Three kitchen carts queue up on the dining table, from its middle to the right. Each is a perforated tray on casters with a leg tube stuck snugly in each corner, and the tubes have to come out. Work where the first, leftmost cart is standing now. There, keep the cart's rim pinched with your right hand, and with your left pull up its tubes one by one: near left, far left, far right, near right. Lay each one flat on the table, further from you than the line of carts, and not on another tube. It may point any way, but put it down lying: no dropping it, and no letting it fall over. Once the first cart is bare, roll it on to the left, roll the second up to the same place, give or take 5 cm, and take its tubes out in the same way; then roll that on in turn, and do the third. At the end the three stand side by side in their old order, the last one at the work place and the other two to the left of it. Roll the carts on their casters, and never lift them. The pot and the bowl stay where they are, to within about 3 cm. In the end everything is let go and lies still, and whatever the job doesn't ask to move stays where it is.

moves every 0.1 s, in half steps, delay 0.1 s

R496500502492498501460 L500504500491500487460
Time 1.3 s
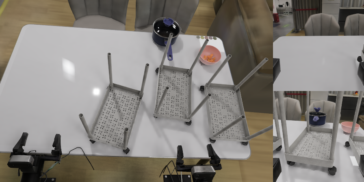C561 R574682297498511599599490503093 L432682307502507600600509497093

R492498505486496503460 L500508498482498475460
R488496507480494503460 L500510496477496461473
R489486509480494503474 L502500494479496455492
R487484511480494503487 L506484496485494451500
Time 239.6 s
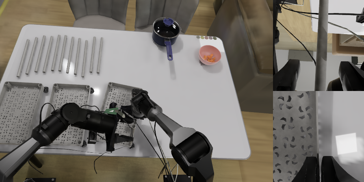C561 R524717336504599512598498482002 L516662303585552496505499600043

R506506498 L510492503502498502460
R508506495 L502492504504498502476
R508506495 L500492502504498500487
R506506498 L500492502504498500488
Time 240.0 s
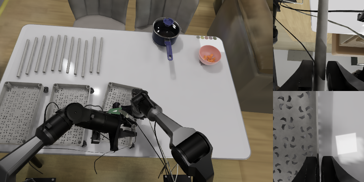C561 R524717336504599512598498482002 L518662303585553496505499600013

R506506496 L500492502504500500488
R508506495 L500484500
R508506497 L498476500
R508506495 L498466500
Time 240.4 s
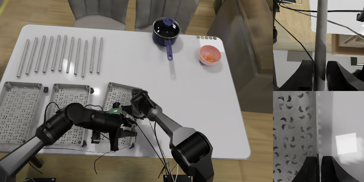C561 R524717336504599512598498482002 L518662304585553497504498600013

R508506495 L500456500
R508506497 L500454498
R506506498 L498458496
R506506496 L496472494
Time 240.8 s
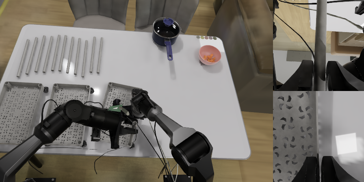C561 R524717336504599512598498482002 L519656305585553498504498600013

R506506498 L496484494
R508506497 L496490494
R508506497 L496490496
R508506495 L498490498
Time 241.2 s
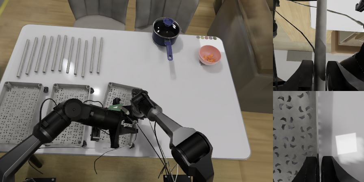C561 R524717336504599512598498482002 L519655304585553497504498600013

R506506496 L498490498
R508506497 L498492498
R508506497 L498496498
R508506497
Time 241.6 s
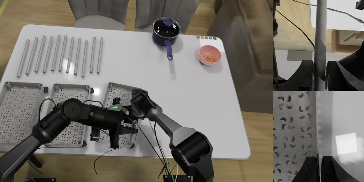C561 R524717336504599512598498482002 L518654304585553497505498600013

R506506496
R506506496
R506506498
R508506497
R508506497 L481492515514502507490
R508506495 L462484529527504514490
R506506496 L447488548537506522490
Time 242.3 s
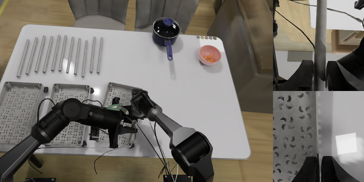C561 R524717336504599512598498482002 L517653305584554498506494600013

R506506498 L442496560542506527490
R508506497 L457504549531504520490
R506506496 L466514556527506520490
R508506497 L470522570529506522490
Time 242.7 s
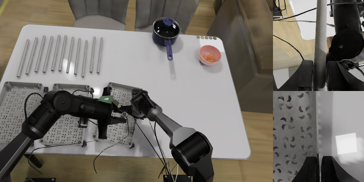C561 R524717336504599512598498482002 L509651312577563507510477597013

R508506495 L474522570527506520490
R506506498 L481526579529506520490
R508506497 L487528585529510520490
R508506497 L489526585529510520490
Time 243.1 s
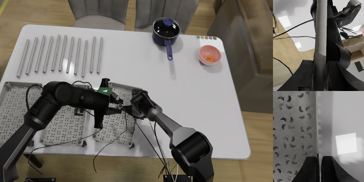C561 R524717336504599512598498482002 L505654322571569513517465592013

R506506496 L494528589531510520490
R506506498 L496528592533510522490
R508506497 L498528594533510520490
R506506496 L498528598535510520490
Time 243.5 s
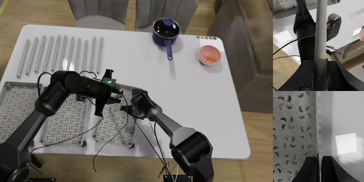C561 R524717336504599512598498482002 L504660334565574517528456586013

R506506496 L498528598535510522490
R508506497 L500526596537510522490
R508506497 L498528594538512524490
R506506498 L496528594538512524490
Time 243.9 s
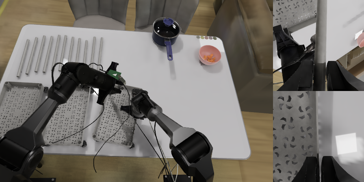C561 R524717336504599512598498482002 L505668347558578522538450577013

R506506496 L496524588538512524490
R508506497 L494524587538514526490
R508506497 L490524589540514527490
R508506497 L489518581538514524490
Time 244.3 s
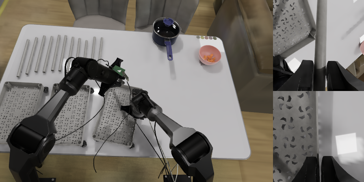C561 R524717336504599512598498482002 L505677359550582527551447568013

R506506496 L485518581538516526490
R506506496 L481516583540518529490
R508506497 L481506573536516526490
R506506498 L477506576538516530490
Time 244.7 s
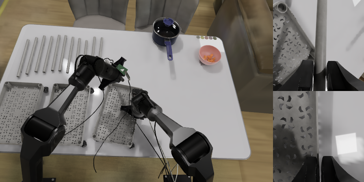C561 R524717336504599512598498482002 L504686369542585531564448557013

R506506498 L473506582540518531490
R508506495 L475496572536516528490
R508506497 L469496574536518530490
R506506498 L465498578538522534490
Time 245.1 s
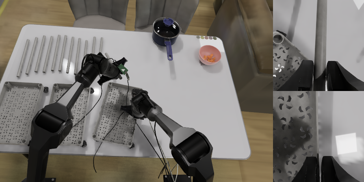C561 R524717336504599512598498482002 L501695378534588534575453546013

R506506496 L468488566536518530490
R508506497 L462490569536520532490
R508506497 L461488577538522536490
R506506498 L466474566536518530490
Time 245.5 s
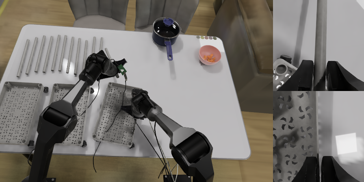C561 R524717336504599512598498482002 L497703386526589538585461535013

R506506496 L460476571538520534490
R508506495 L459476575538522536490
R506506498 L466466566536520530490
R506506498 L464462564536518530490
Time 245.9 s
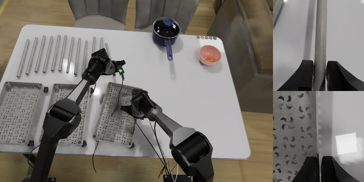C561 R524717336504599512598498482002 L493711393517589542593471523013

R506506498 L466458560536518530490
R508506497 L468454560536518532490
R508506497 L471446554534516526490
R506506498 L475442550532514524490
